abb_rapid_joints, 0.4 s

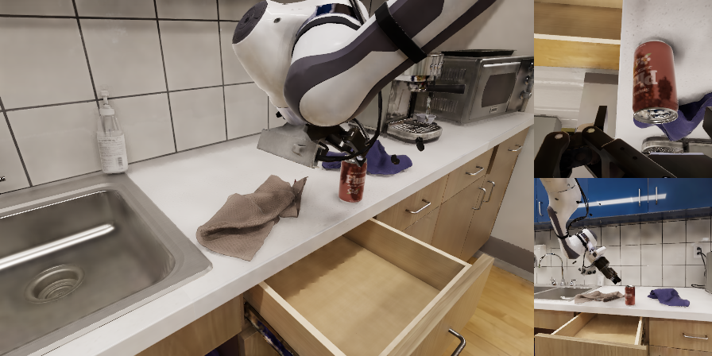R joints 6 28 0 -98 -47 111 114, 648 -93 311, -2 -68 -74, 100 2 -4, 87. Camera 282 413 542, 71 -58 -41, -64 -77 -1
MoveAbsJ [5.6,27.9,0.2,-98.3,-46.8,110.9,114.2], vmax, fine, tool0;
g_MoveTo 86.6;

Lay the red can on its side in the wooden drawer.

MoveAbsJ [6.9,30.2,-0.5,-94.0,-48.0,108.5,117.1], vmax, fine, tool0;
g_MoveTo 86.8;
